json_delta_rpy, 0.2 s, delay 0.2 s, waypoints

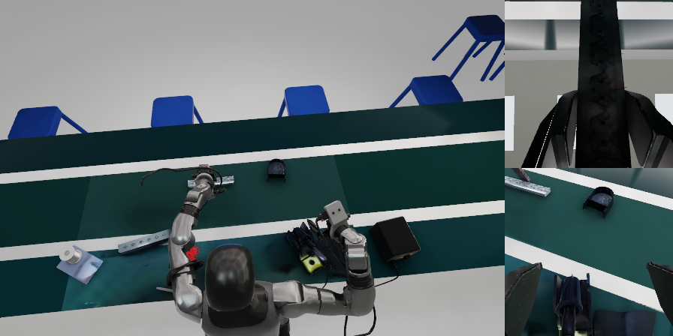R 233 -275 264, 76 32 -57, 38 -93 -2, 82. L 507 110 156, 84 4 -54, -4 100 2, 35. Camera -98 -43 1153, 51 -3 -86, -9 -100 -2

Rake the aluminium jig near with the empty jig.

{"right": {"position": {"x": 0.0, "y": 0.0, "z": 0.1}}, "left": {"position": {"x": -8.1, "y": -1.3, "z": -2.0}, "rotation": {"roll": 0.0, "pitch": 3.7, "yaw": 0.1}, "grip": 0.01}}
